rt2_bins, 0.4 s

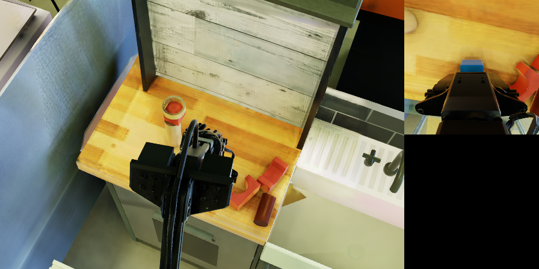R 298 65 20, 0 0 -100, 22 -98 0, 40. Camera -35 -73 912, 41 19 -89, 42 -91 0

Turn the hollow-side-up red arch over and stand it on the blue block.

0 132 117 160 128 111 115 58
